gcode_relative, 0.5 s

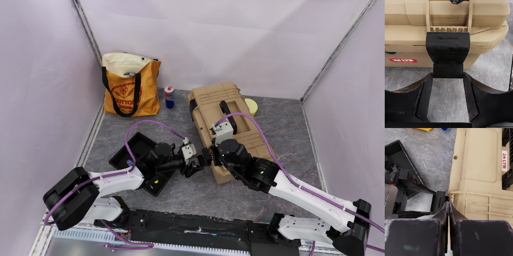R 235 -34 253, 77 43 -47, 49 -87 2, 0. L 224 13 148, 38 -89 -25, -92 -40 0, 51. Camera -144 30 953, 55 3 -84, 9 -100 3

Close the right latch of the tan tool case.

T1 G91 G1 X-4.2 Y9.9 Z-4.0 A-0.2 B0.0 C0.0 S0.0
T2 G91 G1 X0.1 Y-1.3 Z4.9 A0.0 B-0.1 C-0.2 S47.7
